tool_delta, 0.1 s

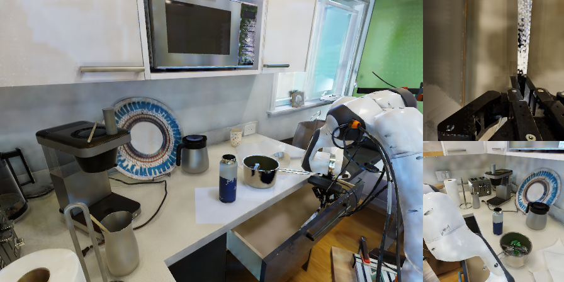R 587 697 901, 3 100 -4, -66 5 75, 10. Camera 558, 0 36 93, 100 0 0

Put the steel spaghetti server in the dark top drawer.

R489505497495499501490
